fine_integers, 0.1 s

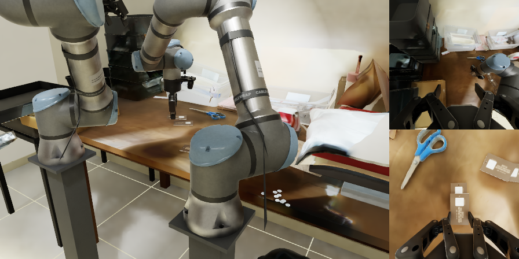R 472 169 40, 0 0 -100, -84 -55 0, 48. L 378 360 419, 47 -1 -88, -3 -100 0, 88. Camera -543 -601 520, 77 50 -40, 54 -84 0
47224,16947,4049,-27613,14899,27,4841,37805,36033,41918,30405,-375,7510,8759

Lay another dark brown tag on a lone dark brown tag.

47123,17166,3675,-27765,14767,54,3824,37805,36034,41918,30405,-375,7510,8760
